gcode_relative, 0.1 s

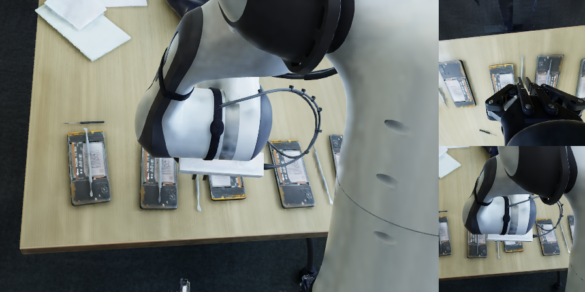R 439 48 30, -3 -1 -100, 5 100 -1, 16. Camera -32 211 850, 53 -21 -82, -9 -98 19

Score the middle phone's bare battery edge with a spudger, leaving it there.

G4 P0
